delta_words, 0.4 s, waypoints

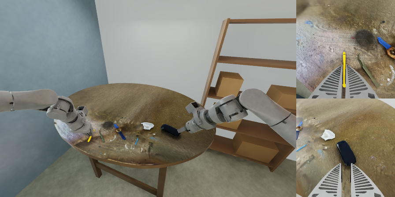R 203 512 520, -27 82 50, 88 0 48, 25. L -362 587 550, -1 91 41, 100 0 3, 6. Base. Camera 609, 1 50 87, 100 -1 0

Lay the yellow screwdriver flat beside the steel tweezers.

R left 1 away 1 tipaway 0 close 1 L right 1 up 3 away 1 tipaway 0 close 6 B500500500
